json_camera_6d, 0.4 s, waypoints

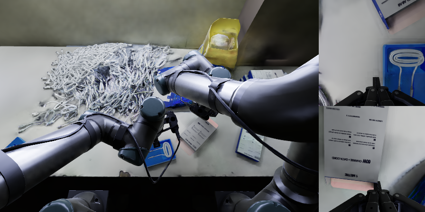R 213 38 812, 2 43 90, -78 -55 29, 1. L -25 146 738, 0 46 89, 27 86 -44, 0. Camera 757, 0 -46 -89
{"right": {"position": [0.213, 0.038, 0.812], "rotation": [-0.620, 0.713, -0.328, -0.784, -0.550, 0.287], "gripper": 0.001}, "left": {"position": [-0.025, 0.146, 0.738], "rotation": [0.962, -0.241, 0.127, 0.273, 0.855, -0.440], "gripper": 0.000}}

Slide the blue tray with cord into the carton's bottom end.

{"right": {"position": [0.213, 0.038, 0.812], "rotation": [-0.620, 0.713, -0.328, -0.784, -0.550, 0.287], "gripper": 0.000}, "left": {"position": [-0.024, 0.163, 0.744], "rotation": [0.954, -0.265, 0.140, 0.299, 0.848, -0.437], "gripper": 0.000}}
